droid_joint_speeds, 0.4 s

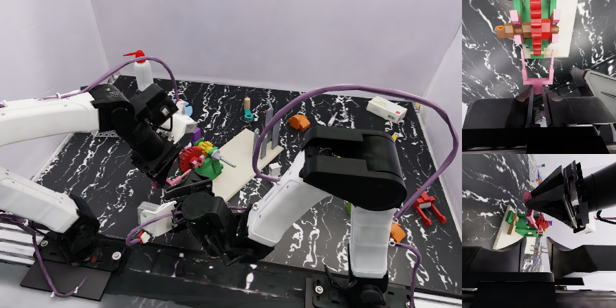R joints 91 102 36 49 47 -67, 142 85 125, 72 67 -19, 26 0 97, 47. L joints -42 63 48 -53 -3 -11, 159 163 116, 34 -22 -91, -52 -85 1, 19. Camera -351 -97 716, 71 13 -69, 18 -98 0

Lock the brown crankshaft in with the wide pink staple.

[0.00, 0.00, 0.00, 0.00, 0.00, 0.00, 0.47, -0.01, 0.01, 0.02, 0.00, 0.00, -0.01, 1.00]
